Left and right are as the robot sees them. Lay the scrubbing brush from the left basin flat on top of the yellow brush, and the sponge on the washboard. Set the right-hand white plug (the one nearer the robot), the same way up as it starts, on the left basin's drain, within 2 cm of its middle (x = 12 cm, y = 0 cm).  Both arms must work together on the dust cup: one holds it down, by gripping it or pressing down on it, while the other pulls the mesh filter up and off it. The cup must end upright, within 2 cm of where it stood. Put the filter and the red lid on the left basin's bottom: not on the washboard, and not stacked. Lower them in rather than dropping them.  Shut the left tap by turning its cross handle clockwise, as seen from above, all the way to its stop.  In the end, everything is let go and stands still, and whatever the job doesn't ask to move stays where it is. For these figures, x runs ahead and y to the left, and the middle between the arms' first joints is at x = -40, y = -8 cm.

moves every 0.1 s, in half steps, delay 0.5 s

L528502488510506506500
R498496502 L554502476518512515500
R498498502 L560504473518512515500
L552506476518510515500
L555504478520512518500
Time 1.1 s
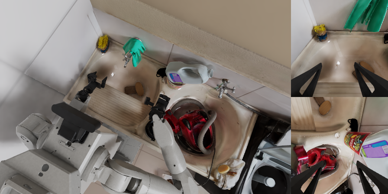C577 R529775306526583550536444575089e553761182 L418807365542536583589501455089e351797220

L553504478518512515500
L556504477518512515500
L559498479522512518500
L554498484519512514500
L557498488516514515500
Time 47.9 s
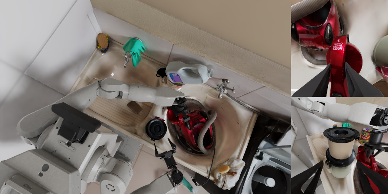C577 R525779245463523590592500538089e451782143 L558809294513596476410502457038e444750321

L466474548516502499490
L453476549518502500490
L446468551520504500490
L462474543514502499490
L464472549516502499490e463490529
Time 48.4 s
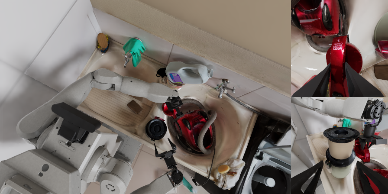C577 R525779245463523590592500538089e451782143 L549804305515599492408511462038e435744333

L453472549518504500490e455492530
L442472545518504500490
L457482536511500502490
L461480547514500499490
L456476551516502499490e453490527
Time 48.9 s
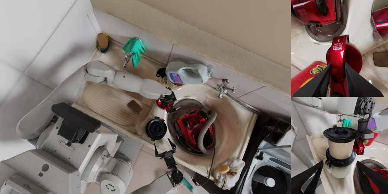C577 R525779245463523590592500538089e451782143 L539800315515599506407516467038e426739342

L444474551518502498490e443490531
L458486540512500499490
L456496544512498499490
L453496549514496497490
L446496555515496495490e436510518
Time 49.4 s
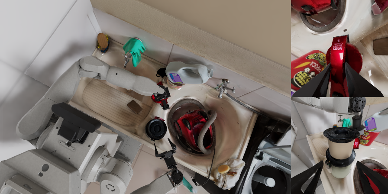C577 R525779245463523590592500538089e451782143 L527795323515597518406520473038e417736349

L459498548510496498490e449518511
L465516545505492497490
L460538540503488495490
L457542546505486493490
L465530536503490497490e453546492
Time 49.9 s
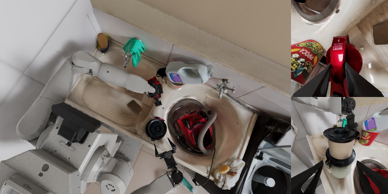C577 R525779245463523590592500538089e451782143 L515794333516594529406524476038e406736354

L477540534499488496490e461562480
L486554530496484491490
L478576523492482492490
L480552519495486495490
L486550521495486495490
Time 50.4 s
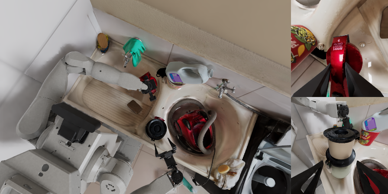C577 R525779245463523590592500538089e451782143 L507800342517593534409528469038e395741355

L496552528494482491490e478564464
L498564527491480488490e477578452
L493560514492486493490e480564457
L484576503489484494490
L489576506488482492490
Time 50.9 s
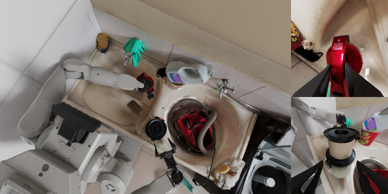C577 R525779245463523590592500538089e451782143 L503815347518593532415531457038e387756348

L496572517489480488490
L497548513494486493490
L493552508492486492490e488550454
L495558505489484488490e487560439
L494572511488480484490e485564432
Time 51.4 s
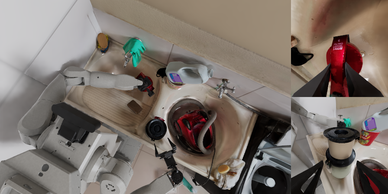C577 R525779245463523590592500538089e451782143 L502829352522593528425534443038e383769340

L479592488482478485490
L471594478480478484490
L474570477485486487490
L479554480489490488490
L484536493493490487490
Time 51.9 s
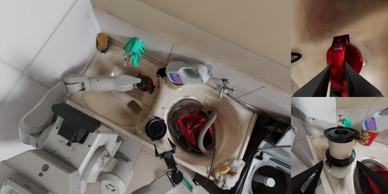C577 R525779245463523590592500538089e451782143 L502838357528592527437539433038e380779330

L484532500495490489490e480528455
L484532491494494493490e485524458
L485532489497496497490
L493524487
L501514494
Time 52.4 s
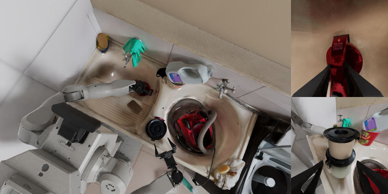C577 R525779245463523590592500538089e451782143 L496858354536591520454536419037e373791315

L503508497
L503510495
L505510497
L503512497
L505508497
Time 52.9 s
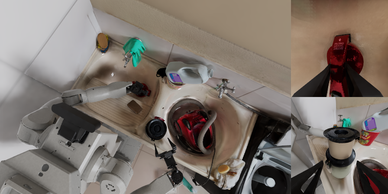C577 R525779245463523590592500538089e451782143 L492864353537591520458535416037e370794309

L507502494
L508500492
L508502492
L508500492
L508500492
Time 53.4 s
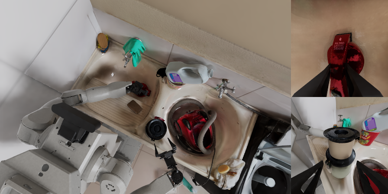C577 R525779245463523590592500538089e451782143 L491866354538590521458536417037e370795308

L508500492
L509500494
L508500492
L508500492499502496522
L508500492499502496522
L508502492500502498520
L503500497
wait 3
L500468492504498507500
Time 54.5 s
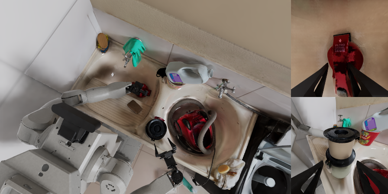C577 R525779245463523590592500538089e451782143 L491867353539590520458536417055e370795308

L502434483508494517500
L524404480507504513500
L543390491502514508500
L553390501497524505500e540468551
L563388509496528499500e547468547
L562394495491530498500
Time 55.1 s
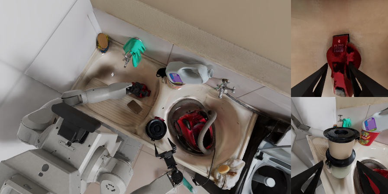C577 R525779245463523590592500538089e451782143 L491865350534592521458535416056e371794309

L558396473488532501500
L548394465491532498500
L539388463493530495500
L526392451493528497500
L519398445493526497500
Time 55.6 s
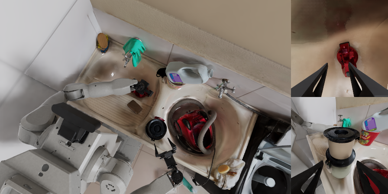C577 R525779245463523590592500538089e451782143 L502838346531594510440528425056e378786321

L513400438493526497500e519476522
L508400435493524497500
L504402434493522497500
L502400434493522495500
L502400434495522495500e519454539
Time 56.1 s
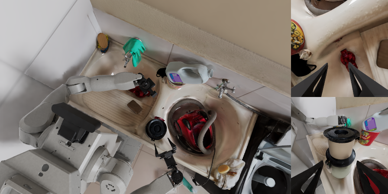C577 R525779245463523590592500538089e451782143 L510815337533594496424524439056e385778330

L501402430495522497500e522444544
L502402434498522498500
L504404434496522499500
L512412422494522499500e550440530
L515416411494524501500e556428533
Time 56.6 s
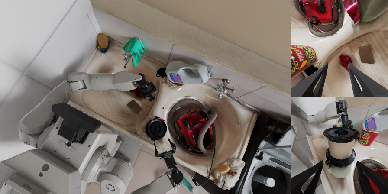C577 R525779245463523590592500538089e451782143 L511792320532593482414521454056e390772335

L523422411499524504500e573420527
L534420411499524504500
L539446418499520506500
L541474424498516509500e579438497
L534492433498514511500e566434500
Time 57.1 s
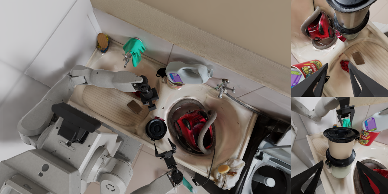C577 R525779245463523590592500538089e451782143 L511771302527592471406519470056e400761342

L524488462501508506500
L529478475504504501500
L522490471501506504500e535450501
L517500466499508506500e532444505
L515494476501506504500
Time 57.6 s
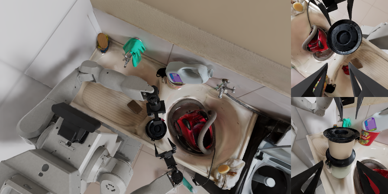C577 R525779245463523590592500538089e451782143 L518759280516592464401512488056e418746344

L520484487502504500500
L513494485e517460502
L509498484500504502500e515454505
L506496490
L512488491502502500500
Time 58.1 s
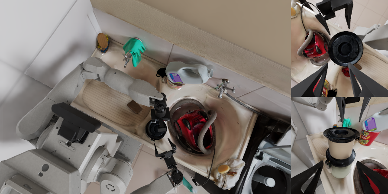C577 R525779245463523590592500538089e451782143 L523758273509593464400507494056e427734344

L509496486498502502500e516470499
L506498490e511466502
hold
L505492503
hold
